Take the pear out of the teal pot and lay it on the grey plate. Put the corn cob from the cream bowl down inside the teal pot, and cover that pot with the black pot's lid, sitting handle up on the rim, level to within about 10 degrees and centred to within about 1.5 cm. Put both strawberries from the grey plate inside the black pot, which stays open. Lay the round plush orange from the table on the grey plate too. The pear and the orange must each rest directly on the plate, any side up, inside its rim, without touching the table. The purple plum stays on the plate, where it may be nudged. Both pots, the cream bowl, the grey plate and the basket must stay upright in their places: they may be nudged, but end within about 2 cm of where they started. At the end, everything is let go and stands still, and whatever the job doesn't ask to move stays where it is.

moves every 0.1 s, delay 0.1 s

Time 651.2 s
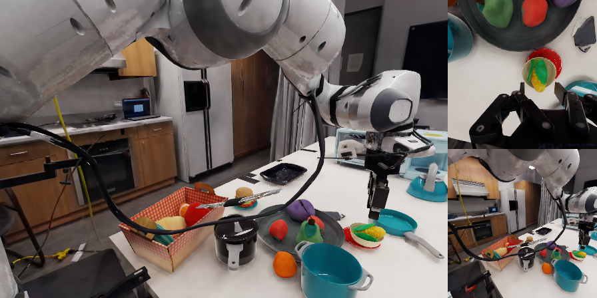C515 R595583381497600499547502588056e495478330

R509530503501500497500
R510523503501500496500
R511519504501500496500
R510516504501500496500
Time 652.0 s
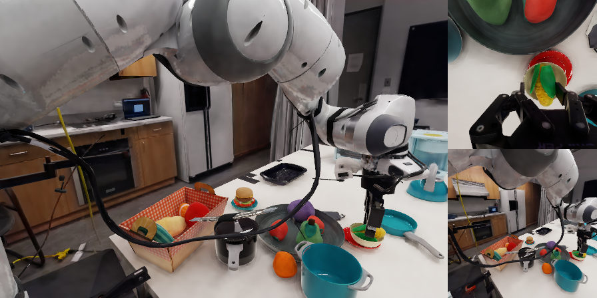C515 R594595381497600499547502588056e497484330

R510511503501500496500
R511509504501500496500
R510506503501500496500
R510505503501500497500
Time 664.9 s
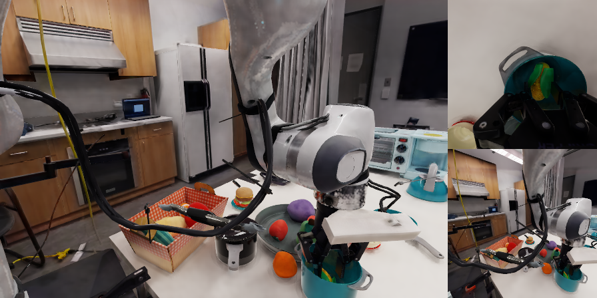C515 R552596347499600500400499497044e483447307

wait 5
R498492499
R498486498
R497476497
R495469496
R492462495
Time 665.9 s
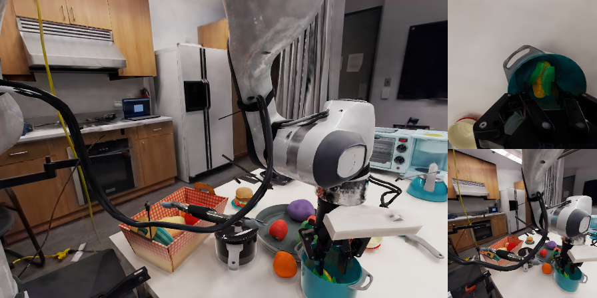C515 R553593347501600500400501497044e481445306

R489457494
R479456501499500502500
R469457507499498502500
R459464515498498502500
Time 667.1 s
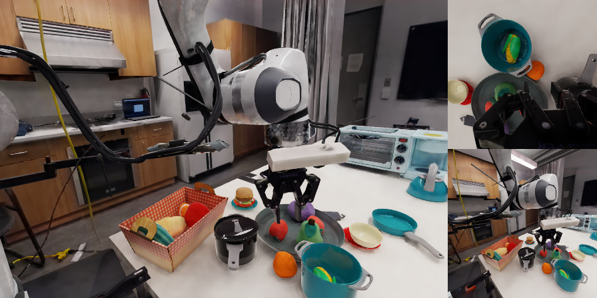C515 R532571362505600496400505492044e458431309

R465487512497500501500
R466487511497500500500
R465488512497500500500
R462488515496500501500
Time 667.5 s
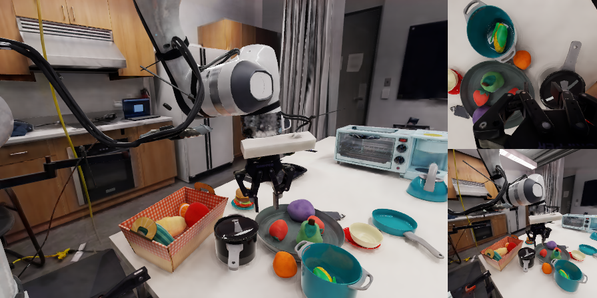C515 R521568368507600494401506490044e451428310

R468489512496500501500
R471489510497500501500
R475490507497500500500
R477491506
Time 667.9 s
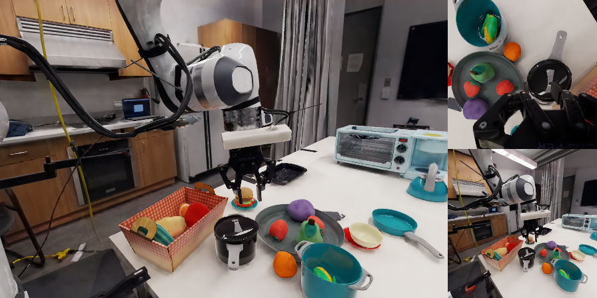C515 R513566374508599492401507489044e447427311

R479492505
R482493503
R485493501497500501500
R486494501497500502500
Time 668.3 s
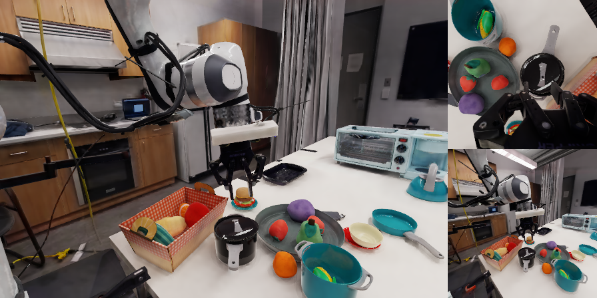C515 R508565377509599491401508488044e444427311

R486494501
R487494501
R487494502
R489494500
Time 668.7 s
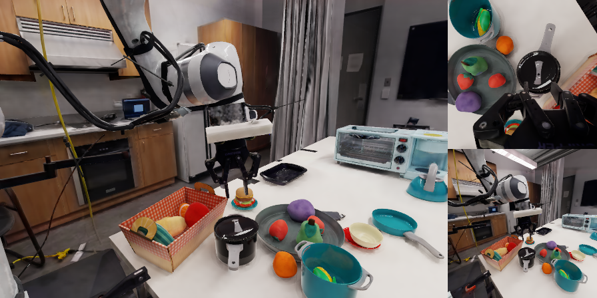C515 R506564378509599490401508487044e443426311

R491495499
R493496498
R494496497
R494496497
R494496497
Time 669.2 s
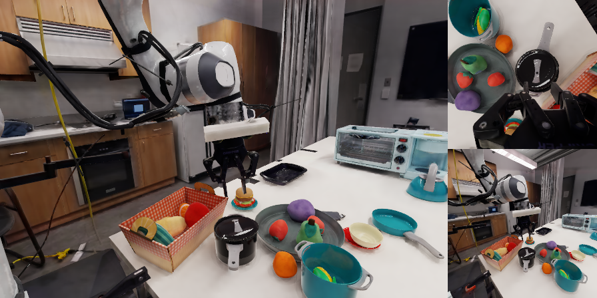C515 R505564379509599490401508487044e442426311

R494496499
R496497500
R498498500
hold
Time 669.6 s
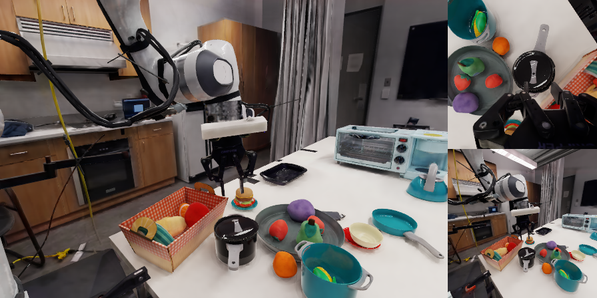C515 R503563378508599489401507489044e441426311

hold
hold
hold
R504516499501500500490
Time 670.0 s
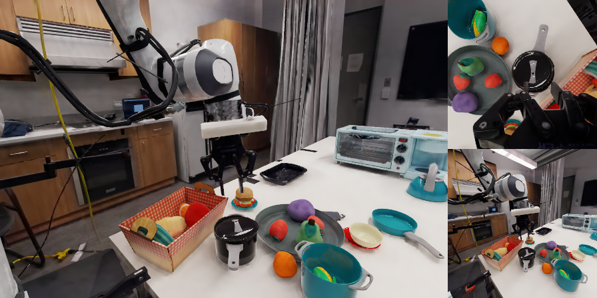C515 R503563378508599489401506488044e441426311

R506529497501500500490
R507534497502501500492
R509540498
R508539500
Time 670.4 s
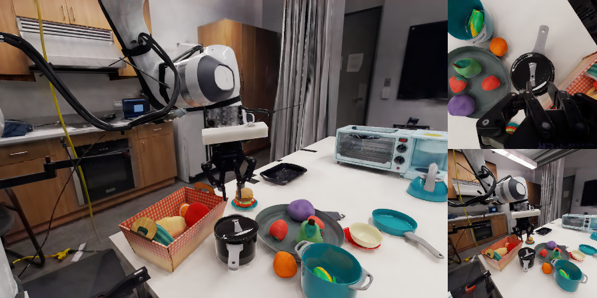C515 R503567377506599488401505488034e444427312

R507536501
R506532502
R505527503
R505523504
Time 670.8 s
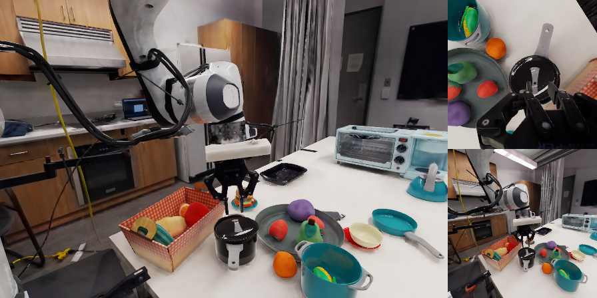C515 R504575375506599488401504488034e450429314

R504520505
R504518505
R504518506
R504518506
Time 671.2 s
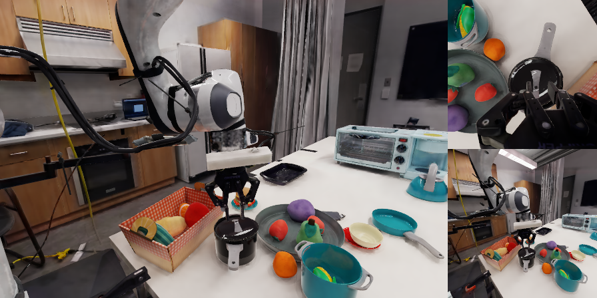C515 R504579375506599488401504488034e454430315

R503516507
R503513507
R503511508
R503509508
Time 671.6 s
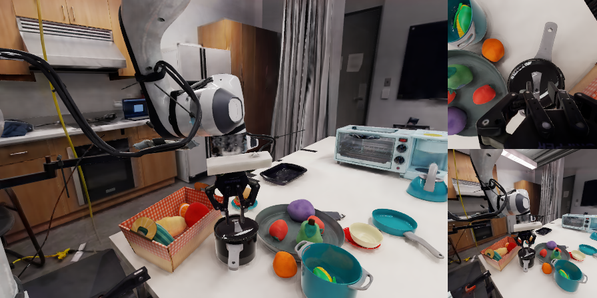C515 R504581374506599488401504488034e455431315

R504508508
R504508508
R503508506
R502506504
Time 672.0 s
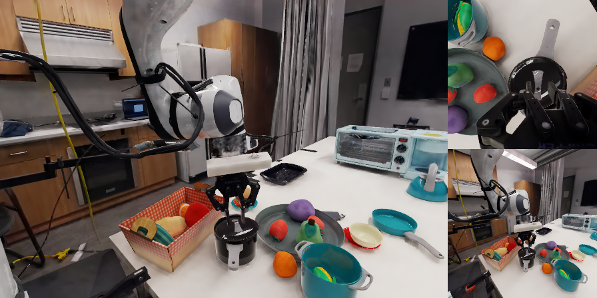C515 R505582375507599490401506489034e456432316

R501504503
hold
hold
R500498499
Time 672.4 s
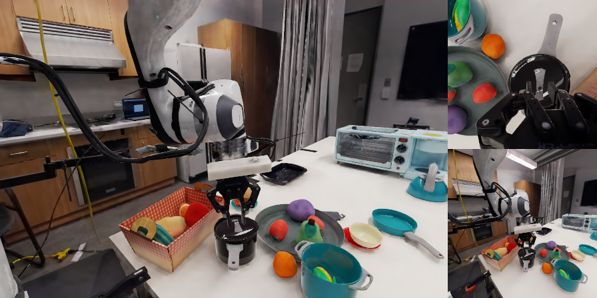C515 R505584376507599490401506489034e458433317

R500498499
R500498498
R500498498
R500498498
R500498498
R500498498
R500498498
R499498498500500500466
R499498498500500500466
R499498498500500500469
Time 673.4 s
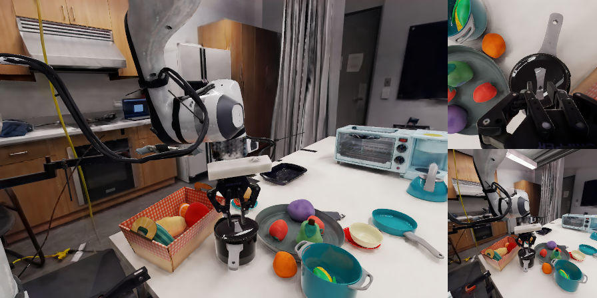C515 R505583377507599490401506489026e458433317

R499498498500500500480
R499499498500500500488
R498499498500500500489
R498500498500500500489
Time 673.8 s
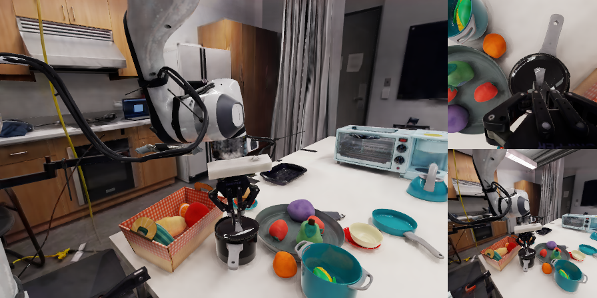C515 R505583376508599490401506489012e458432317

R499500499
hold
hold
hold
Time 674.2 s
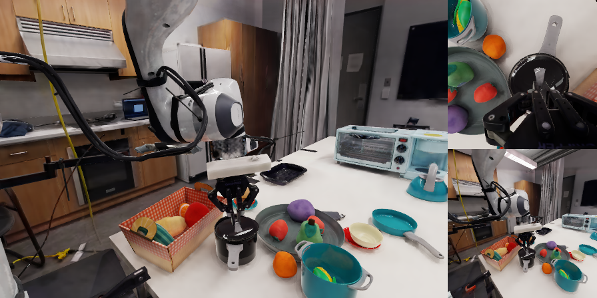C515 R505583376508599490401507489012e457432316

R500485501
R500470501
R513460491501500502490
R525455480
R534464471500499502490
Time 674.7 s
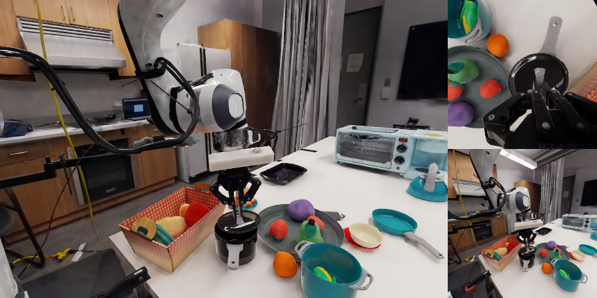C515 R507576376507599492401506490012e453430314

R537476469501499503490
R535487471501499504490
R535495473501499504490
R536497475501499505490
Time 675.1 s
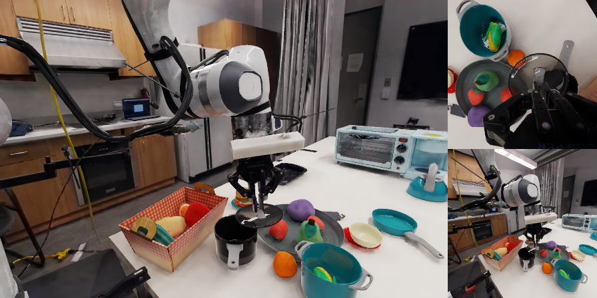C515 R519568367507600494401507490012e449427309

R536498479501499505490
R538501480502499505490
R540504481502499505490
R539507482502499506490
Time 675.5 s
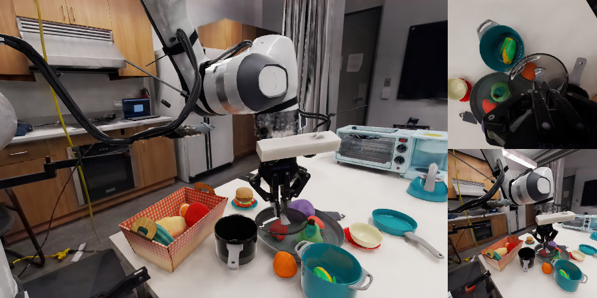C515 R530566358507600495401507490012e451428307

R540510482502499506490
R540512484502499507490
R537513486502500506490
R530512491502500506490
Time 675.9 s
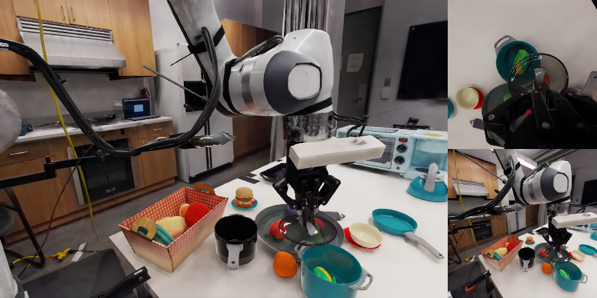C515 R541567350506600497401505490012e457430306

R523517495502499506490
R517519499502499505490
R514521500502499505490
R512520501502499505490
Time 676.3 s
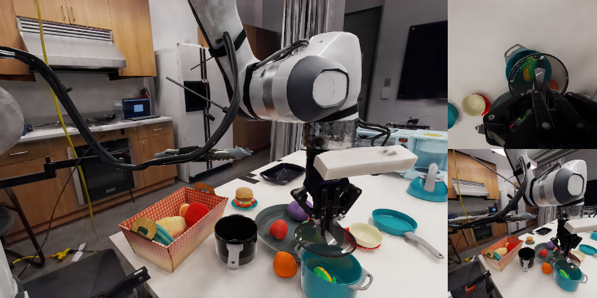C515 R547570346504600498401503490012e462432305

R512518502502499504490
R512516502502500503490
R512515503502500503490
R512515502502499503490
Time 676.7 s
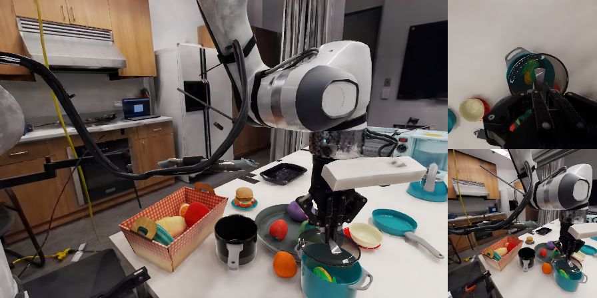C515 R549573345502600498401502490012e466434305

R513515502502499502490
R511514503
R510512504
R509510505
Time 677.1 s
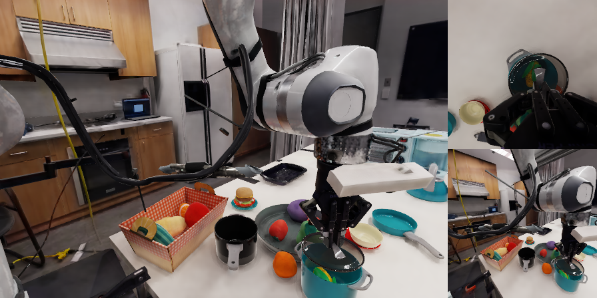C515 R550575344501600499401501490012e468435305

R508509505
R508508505
R507508505
R506508504
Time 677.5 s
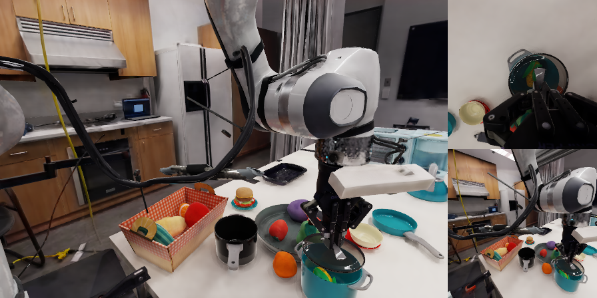C515 R551575344501600499401501490012e469435305

R505506503
R503503502
hold
hold
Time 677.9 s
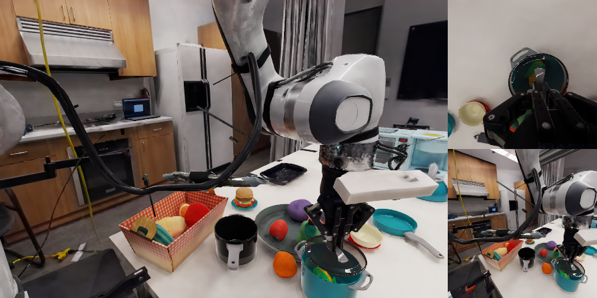C515 R553577345500600500401500489012e471437305

R498498500
R497498500
R497498500
R497498500
R497498500
R497498500
R497498500
R497498500
R497502500
R497506500
R497508500
R498511500
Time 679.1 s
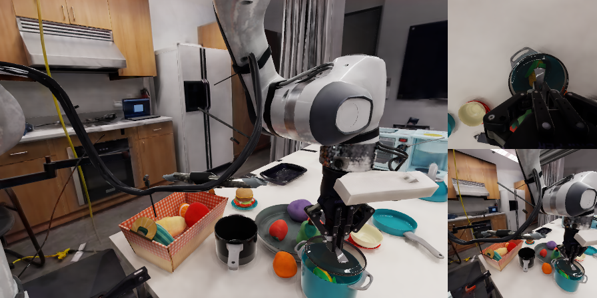C515 R552578345499600500401499489012e472437305

R500512501
R501514501
R502514500
R503513500
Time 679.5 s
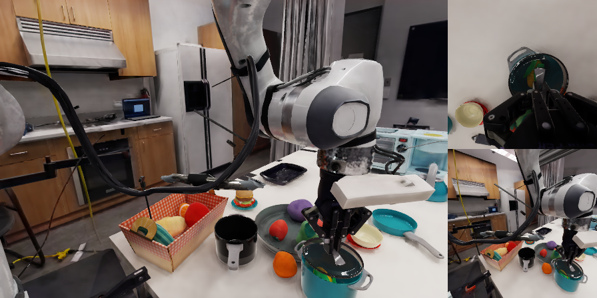C515 R551579345499600500401499489012e472438305

R503510500
R504508499
R504507499
R504507499
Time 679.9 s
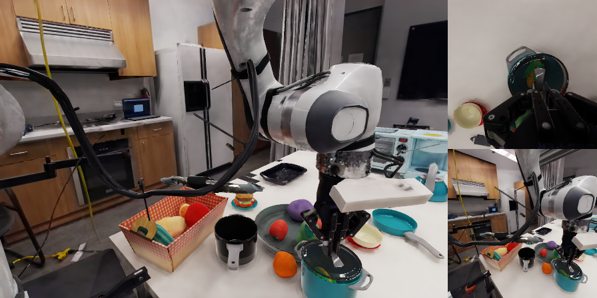C515 R551581346499600501401499489012e473438305

R504507499
R503505499
R503503499
R503500500
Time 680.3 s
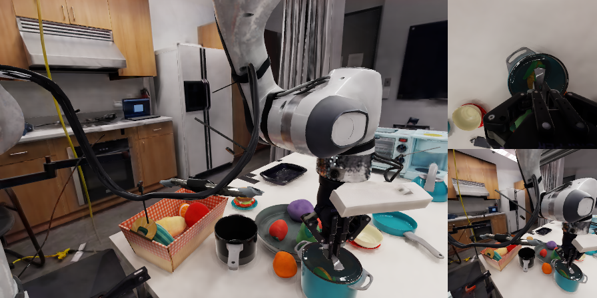C515 R551582345499600501401500489012e474439305

R503499500
R502500500
hold
hold
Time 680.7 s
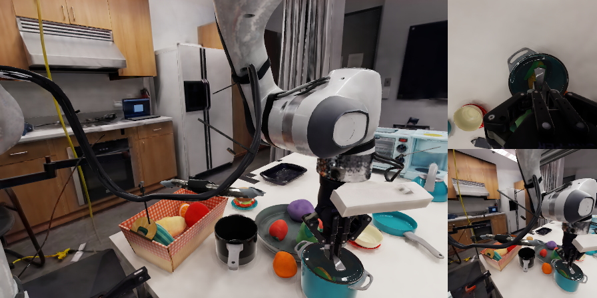C515 R552582345500600500401500489012e474439305

R500499500500500501525
R500499500500500501525
R499499500500500501525
R499500500500500501515
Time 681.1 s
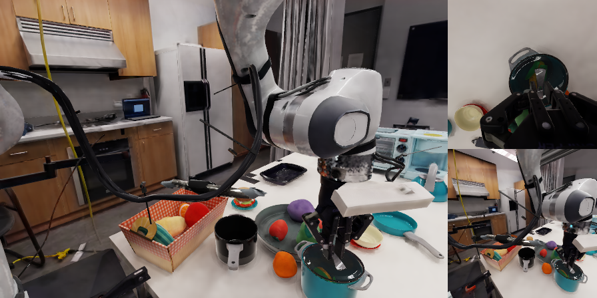C515 R552582345500600500401500489026e474439305

R498500500500500501505
hold
hold
hold
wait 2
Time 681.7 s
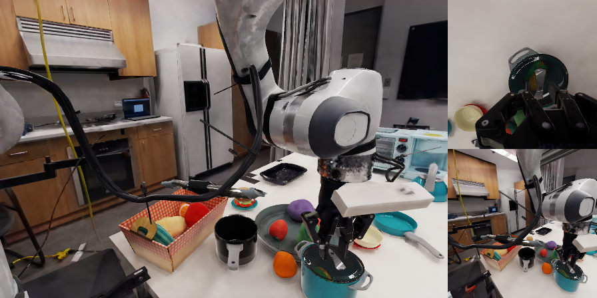C515 R552582345500600500401500489037e474439305

hold
hold
R499483500500500500530
R499468501500500500530
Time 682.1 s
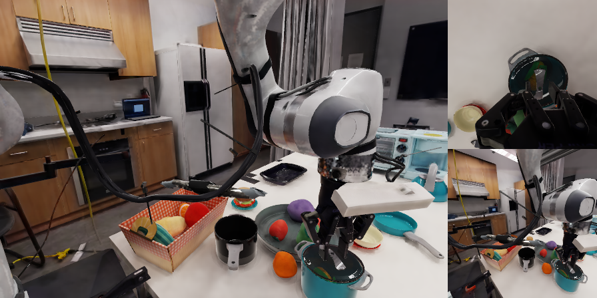C515 R552582345499600500401499489038e474439305

R503458516500499500527
R505452530501498500517
R506464541501497500507
R507479547501497500500
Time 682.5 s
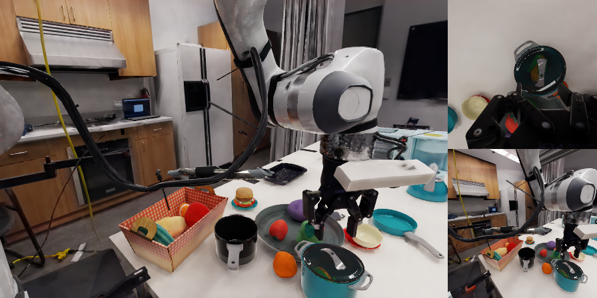C515 R554573350499600499401499488067e471437306

R507493548
R509504548500498500500
R512510548
R515514546500498500500
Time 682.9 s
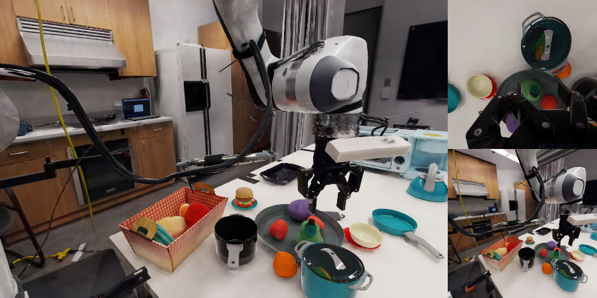C515 R555568365500600500401500485067e472438310

R517515546499498500500
R518514545499498500500
R518513543499498500500
R516510532
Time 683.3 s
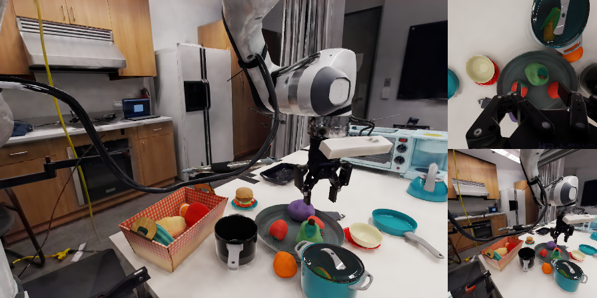C515 R558571379499600501402499482067e477444315

R515510527
R514509522499499499500
R513508520
R511508518
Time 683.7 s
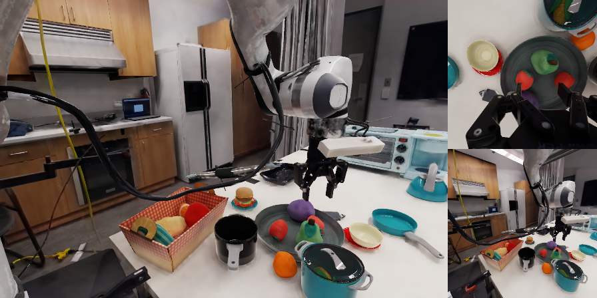C515 R560573387498600501402498481067e482450319

R509507515498499498500
R508506513
R508505511
R508505509
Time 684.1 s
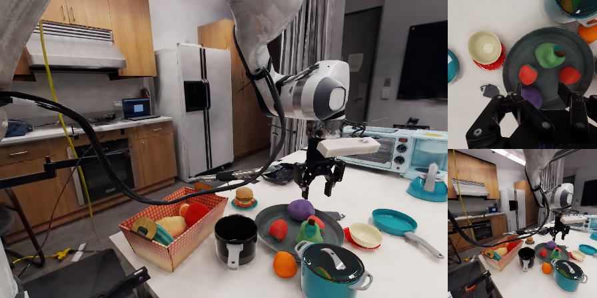C515 R561575392498600501402498480067e484453322

R508505508
R508505508
R507504505
R507503503
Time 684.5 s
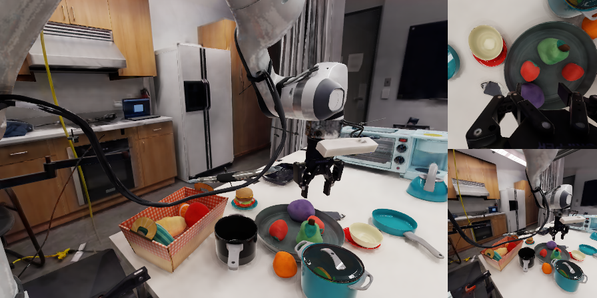C515 R562576395498600501402498479067e484455323

R506502500
R506502499
R505502498
R505502498
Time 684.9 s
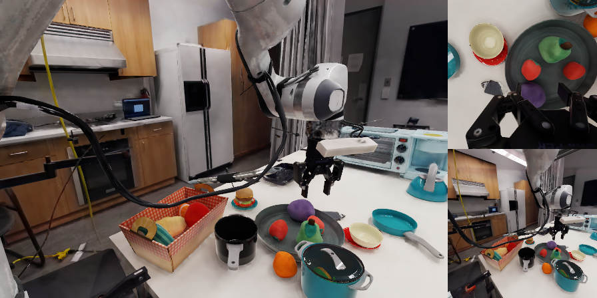C515 R563576396498600501402498480067e485455324

R504502499
R502501500
hold
hold
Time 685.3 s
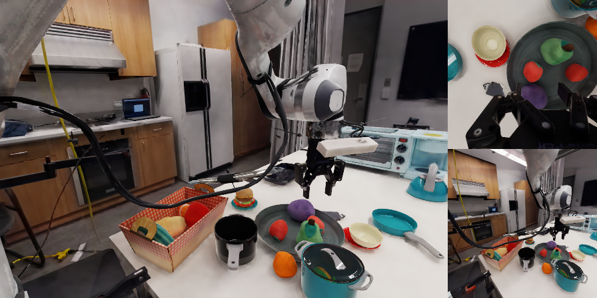C515 R564576395500600500402500480067e485456324

hold
hold
R501512500
R502523501
R502536502
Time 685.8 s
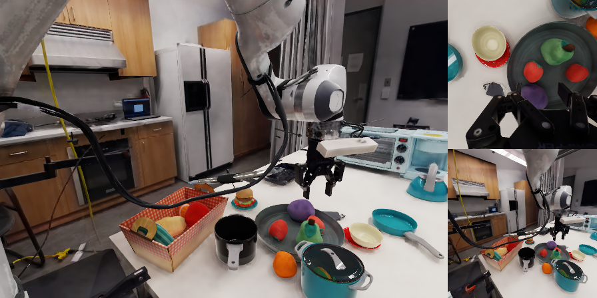C515 R564577395499600499402499480067e485457325

R503541504
R504539505
R505533506
R505526506502499498500
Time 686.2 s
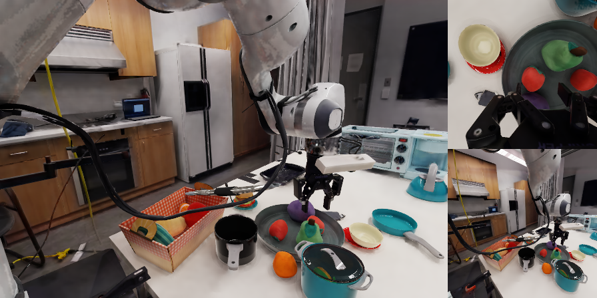C515 R563588394498600498402498480067e488462326

R505519506503499498500
R505515505503500498500
R504512505503500498500
R504511504
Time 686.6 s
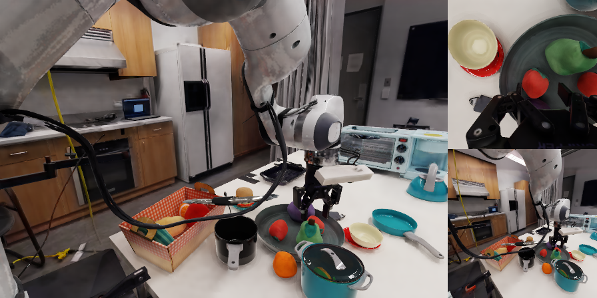C515 R563594394498600498402497479067e490465328

R504510504
R504511505
R504510505
R504507505
